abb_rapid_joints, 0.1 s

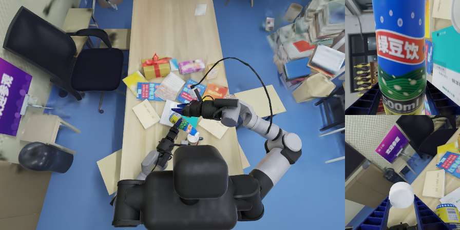R joints -64 -65 39 -117 -97 38 -65, 414 33 420, 34 87 -36, 68 -49 -55, 41. L joints -1 20 -35 -107 -38 9 132, 427 -2 177, 82 -55 -14, -11 10 -99, 68. Camera 13 42 1261, 39 1 -92, -3 -100 -2
T_ROB_R: MoveAbsJ [-63.6,-65.2,38.8,-117.4,-97.3,37.9,-64.9], vmax, fine, tool0;
T_ROB_R: g_MoveTo 40.7;
T_ROB_L: MoveAbsJ [-1.4,19.7,-34.7,-107.3,-38.4,9.4,131.9], vmax, fine, tool0;
T_ROB_L: g_MoveTo 67.7;

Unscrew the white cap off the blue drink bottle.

T_ROB_R: g_MoveTo 0.0;
T_ROB_L: MoveAbsJ [-0.2,19.7,-34.2,-108.3,-34.0,8.9,127.8], vmax, fine, tool0;
T_ROB_L: g_MoveTo 28.0;
